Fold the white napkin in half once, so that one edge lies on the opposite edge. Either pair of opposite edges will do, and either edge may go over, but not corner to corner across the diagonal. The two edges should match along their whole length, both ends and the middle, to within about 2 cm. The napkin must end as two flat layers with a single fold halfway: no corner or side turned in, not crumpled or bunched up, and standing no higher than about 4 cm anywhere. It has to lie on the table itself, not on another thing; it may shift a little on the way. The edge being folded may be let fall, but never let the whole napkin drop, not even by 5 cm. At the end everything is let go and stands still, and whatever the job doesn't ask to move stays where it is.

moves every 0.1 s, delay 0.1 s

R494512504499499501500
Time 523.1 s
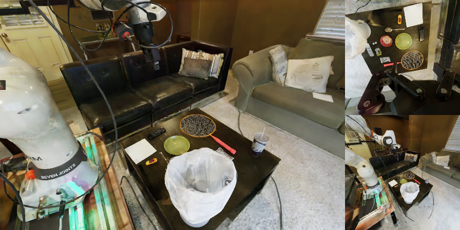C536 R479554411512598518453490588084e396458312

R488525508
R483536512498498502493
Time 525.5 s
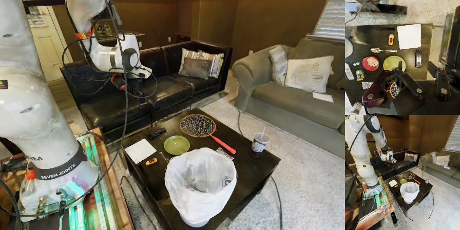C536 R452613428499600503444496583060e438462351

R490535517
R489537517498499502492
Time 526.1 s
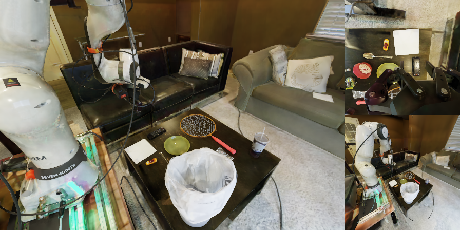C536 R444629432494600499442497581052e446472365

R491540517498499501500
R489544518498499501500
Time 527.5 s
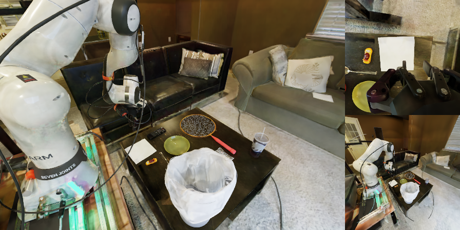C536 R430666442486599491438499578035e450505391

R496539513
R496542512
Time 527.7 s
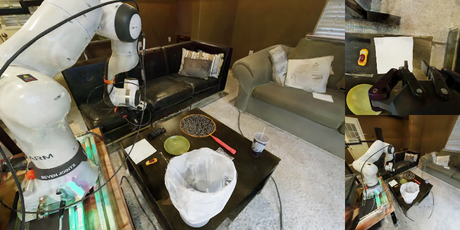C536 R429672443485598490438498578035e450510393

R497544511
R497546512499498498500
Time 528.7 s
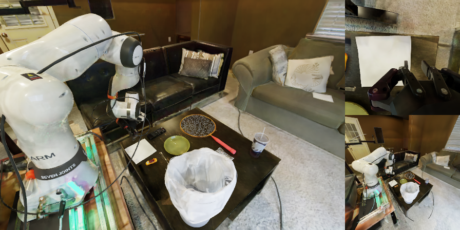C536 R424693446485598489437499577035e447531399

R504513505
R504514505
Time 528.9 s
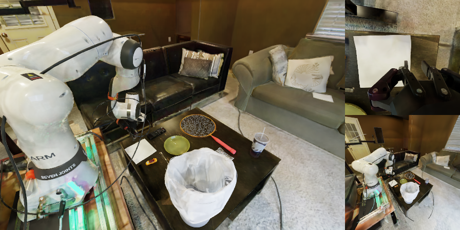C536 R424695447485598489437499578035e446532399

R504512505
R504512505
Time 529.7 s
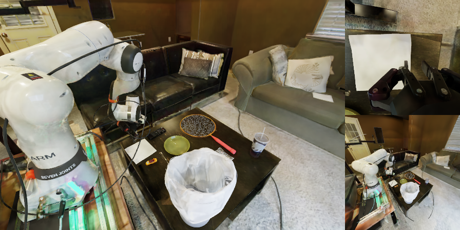C536 R424698447485598489437499578035e446536399

R504502503
R503502502
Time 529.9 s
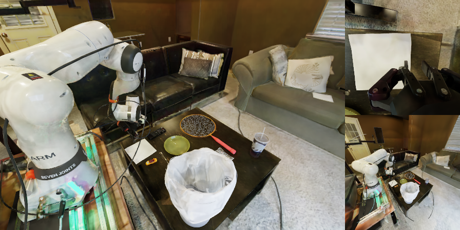C536 R425698447486598489437500577035e446536399

R502502501
hold
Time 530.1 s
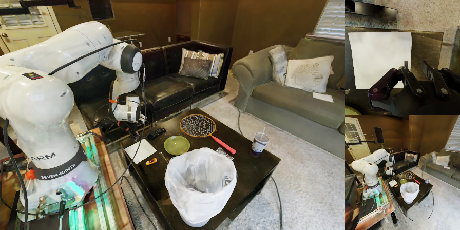C536 R425699448487598489436500577035e445536399

hold
hold
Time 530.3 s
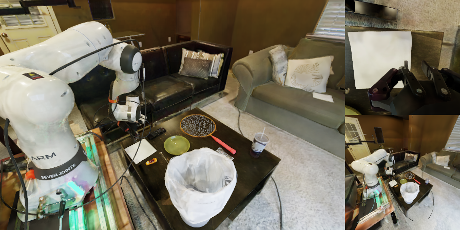C536 R425699448487599489436500577035e445537400

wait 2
R500502499
R501505498
R502505498
R502507498
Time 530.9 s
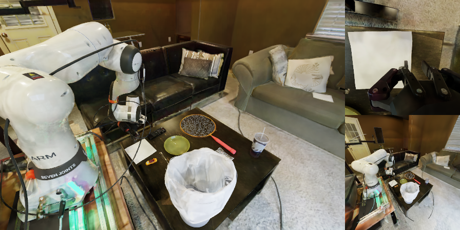C536 R426700447487598489436500577035e445537400

R502508499
R501507500
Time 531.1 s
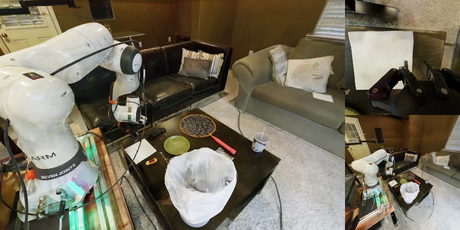C536 R426701447487598489436500577035e445538400

R501508500
R501509500
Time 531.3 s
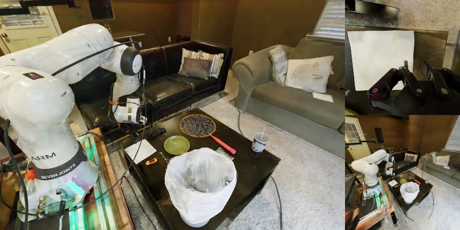C536 R426702447487598488436501577035e445539400

R501507500
R501508501
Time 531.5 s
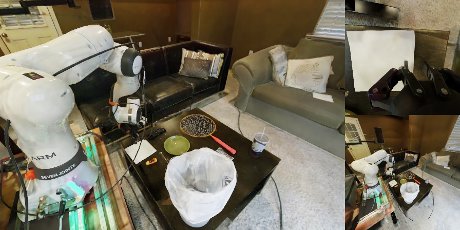C536 R426703447487598488436501577035e445540399

R500509501
R500507502
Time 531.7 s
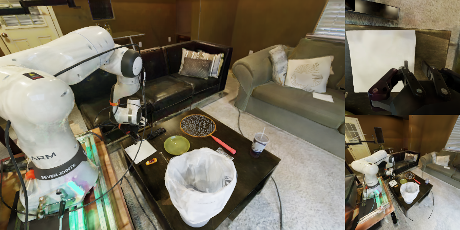C536 R427704447487598488436501577035e445541399

R500508501
R500508502
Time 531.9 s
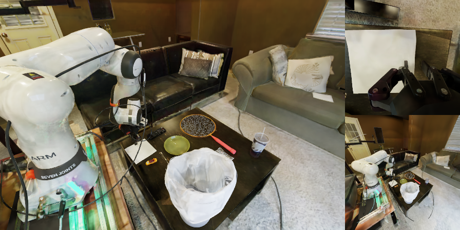C536 R427705446487598488436501577035e445542399

R500509502
R500509502
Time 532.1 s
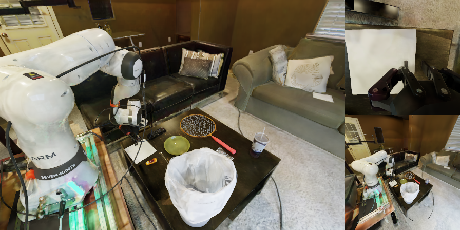C536 R427706447487598488436500577035e445543399

R500509501
R500500500
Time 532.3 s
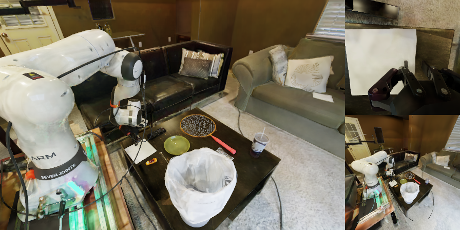C536 R427706447487598488436500577035e445543399

hold
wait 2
R500500500500500500464
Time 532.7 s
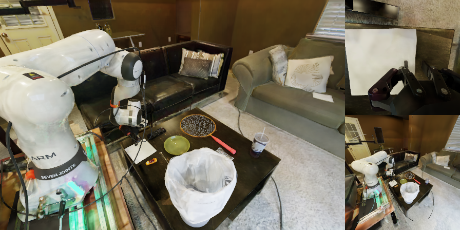C536 R427706447487598488436500577035e445543399

R500500500500500500465
R500500500500500500467
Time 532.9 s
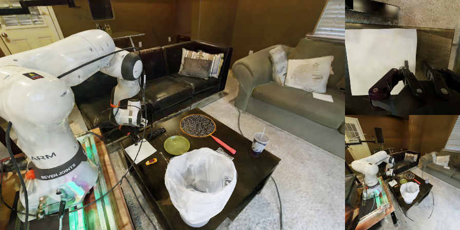C536 R427706447487598489436500577024e445543399

R498501499500500500476
R499502497500500500485
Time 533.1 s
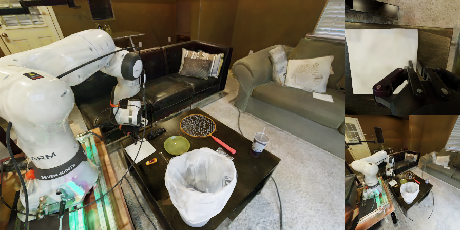C536 R427706447487599489436500577009e444543399

R500502497500500500491
R500502497500500500491
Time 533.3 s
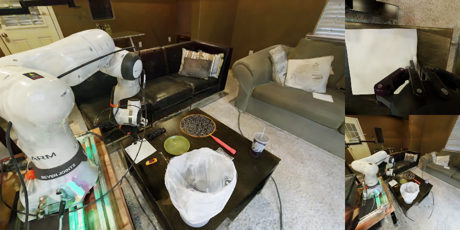C536 R427706447487599489436500577009e444543399

R500502497500500500491
R500502498
R500502498
R500501498
R500501498
R500501498
R500501498
R500501498
R500501498
R499501498
R499501498
R500501498
R500501498
R500495497
R501489496
R503478494
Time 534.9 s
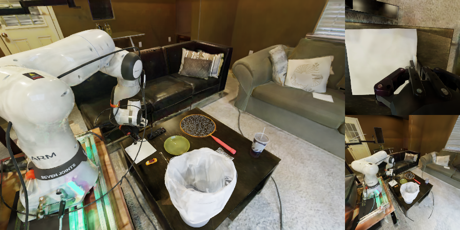C536 R427706447487599489436500577009e444543399

R505467492
R509456487
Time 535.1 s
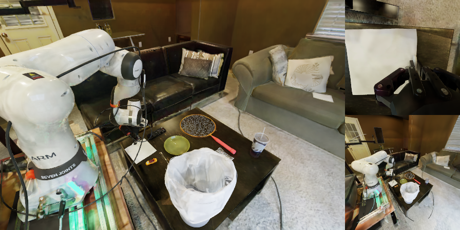C536 R427705446487599489436500577009e445541399

R513447484
R519445477505500505491
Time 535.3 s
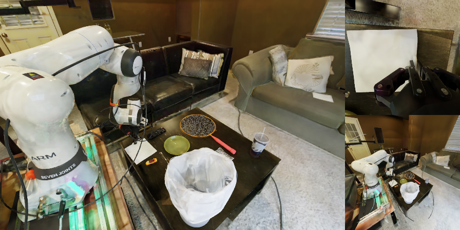C536 R428701445487599489436500577009e446537399

R523446470510500510491
R523455467513500513491
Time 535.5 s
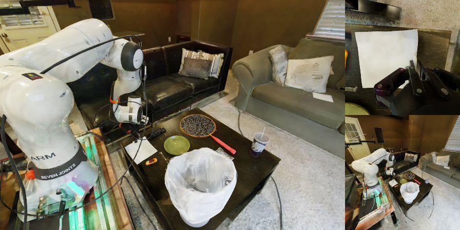C536 R432696443486599493436496577009e450532397

R519464468514500514491
R511471476513500513491
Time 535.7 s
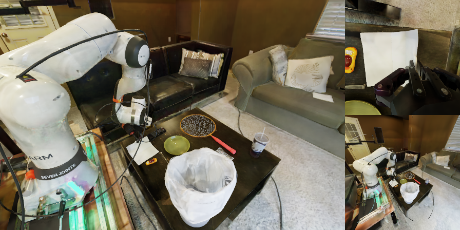C536 R437692437480598499437488577009e459529392

R504475485511499511491
R499478493510499509491
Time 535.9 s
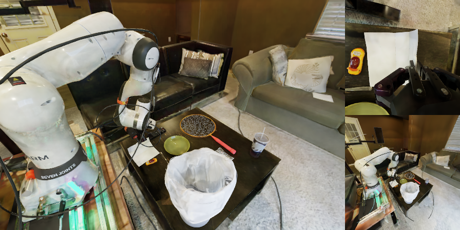C536 R439691432474596504438480576009e467529387

R497482498509499508491
R497485500509499507491
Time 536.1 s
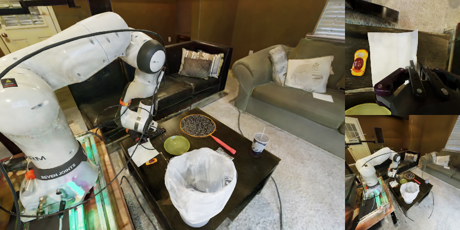C536 R440689431471595508439475575009e472529383

R498487500509499507491
R499488500510499507491
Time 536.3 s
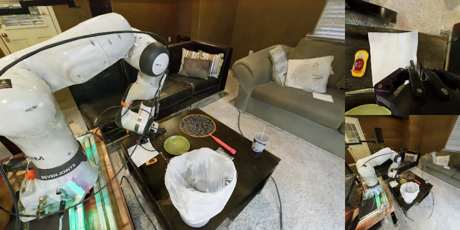C536 R440689430468594510440472574009e475530380

R501489500510499507491
R500489502508499506491
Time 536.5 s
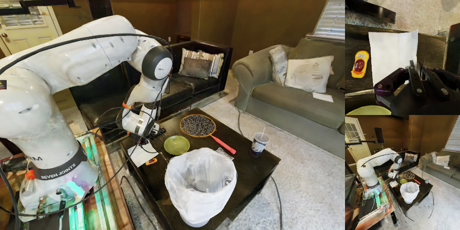C536 R441689429466593513440468573009e479532376

R499488505506500505491
R497488508505500503491
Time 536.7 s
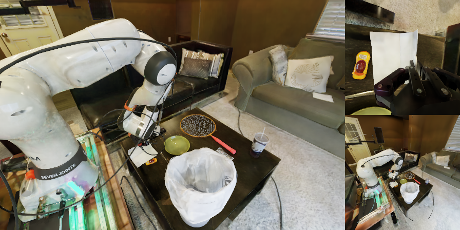C536 R442689427464592516441465573009e482533373

R496487509504499502491
R495487510503499501491
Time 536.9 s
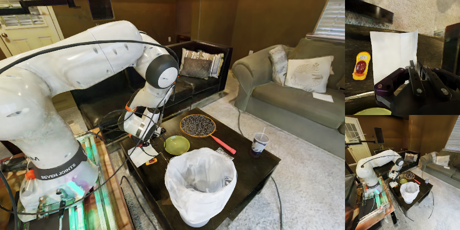C536 R441689427463592516442464573009e483534372

R496487509503499501491
R499489507
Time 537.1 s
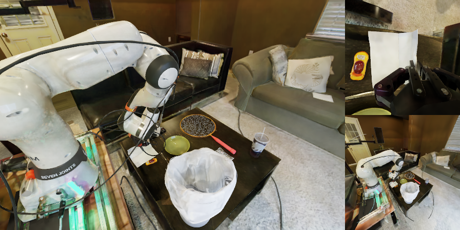C536 R440688429462591517441462571009e483534372

R501492502
R503494499
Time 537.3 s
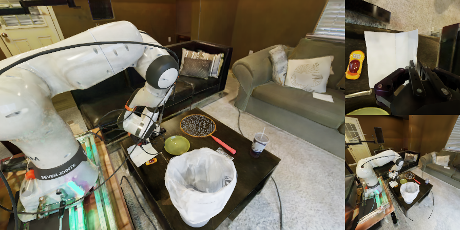C536 R440687430462591519441461571009e483534371

R502496498
R501497498
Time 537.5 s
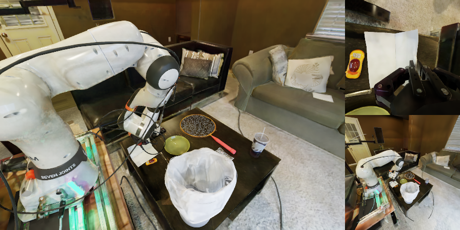C536 R440687430462590519441460571009e484533370

R500498500
hold
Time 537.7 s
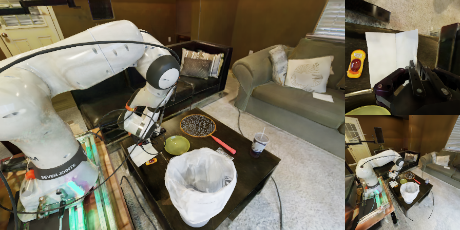C536 R441686430462590519441460571009e484533370

hold
hold
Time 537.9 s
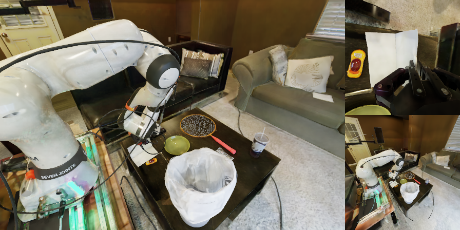C536 R441686430462590519442460571009e484533370

hold
hold
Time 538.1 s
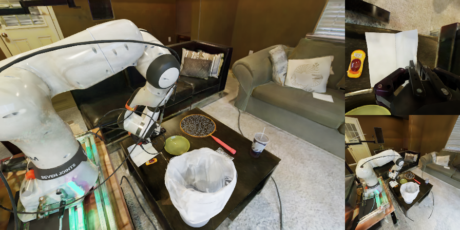C536 R440686430462590519442461571009e484533370

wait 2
R501502499
R502502499
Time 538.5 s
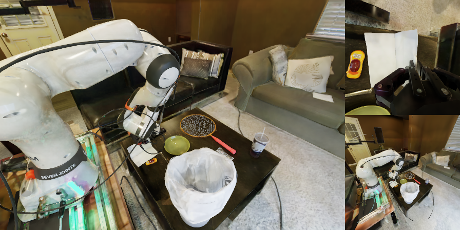C536 R440686430462590519442461571009e484533370

R502502499
R503502499
R502502499
R502501500
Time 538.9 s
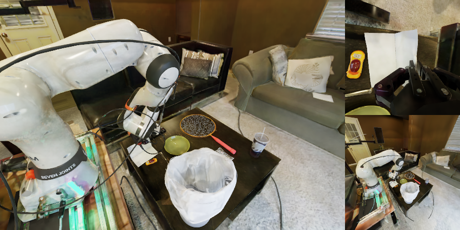C536 R440686430462591519442461571009e484533370

hold
hold
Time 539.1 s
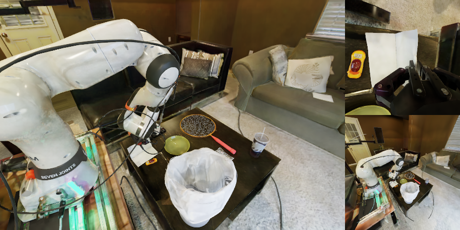C536 R440686430462591519442461571009e484533370

hold
hold
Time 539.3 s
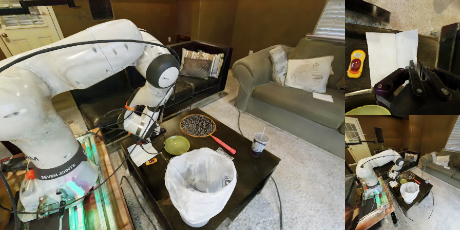C536 R441686430462591519441461571009e484533369

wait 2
R502498497506500505491
R503496495512500510491
R504495494517500515491
R503495493521501518491
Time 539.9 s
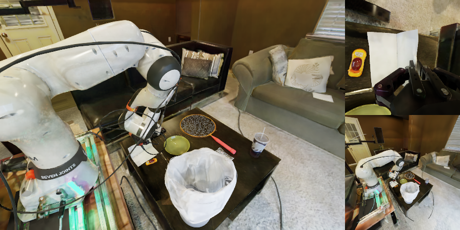C536 R442686428459589521442457569009e488536362

R501495498521502516491
R500495504521502514491
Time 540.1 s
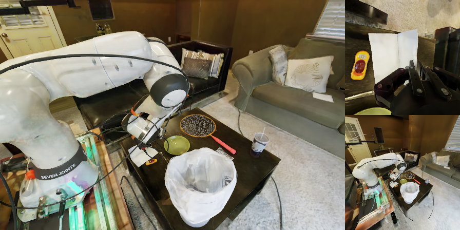C536 R444686424452583527446447566009e494542349

R497495509519501513491
R497495512519501512491
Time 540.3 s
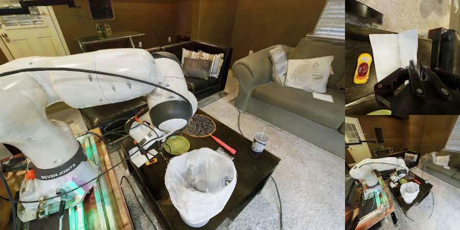C536 R444686422447578533451439562009e497549336

R500495516515501508491
R502495517512501505491e495528469
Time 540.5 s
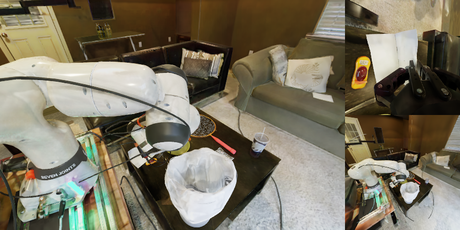C536 R443686422443573537454434559009e497554328

R501495518509501502491
R500495517507500501491
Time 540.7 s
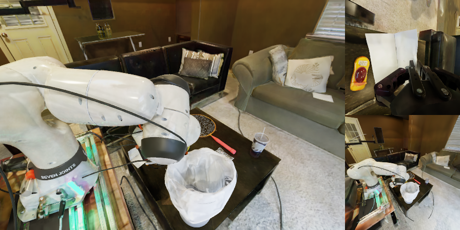C536 R443686422442571540455431557009e497556324

R501494517506500501491
R502495515505501500491
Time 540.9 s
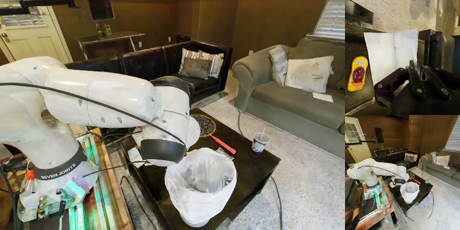C536 R443685423442570541455430556009e496557324

R502497511504501501491
R501498506
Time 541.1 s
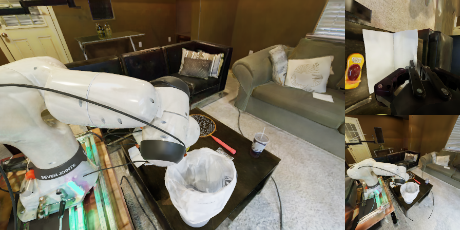C536 R443685426442570542455429555009e496558324

R501499503
R500499500
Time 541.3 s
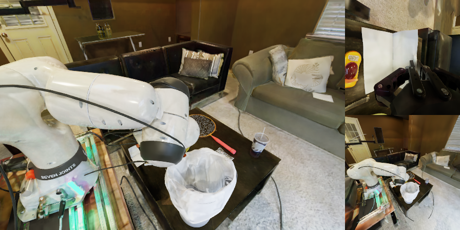C536 R443685427442569543455429554009e496558324

hold
hold
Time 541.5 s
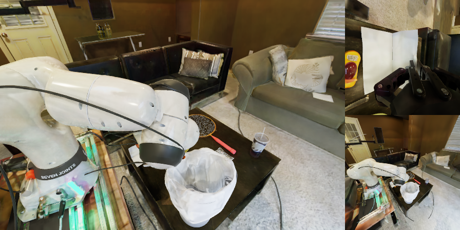C536 R443685427442568544456428554009e496559323

hold
hold
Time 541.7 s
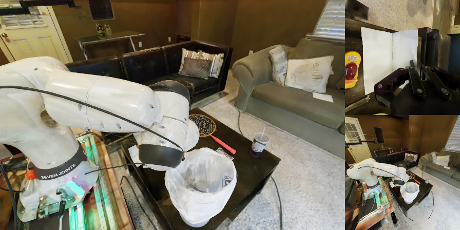C536 R444685426441568544456428554009e496559323

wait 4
R504504493501500501491
R509508487503500502491
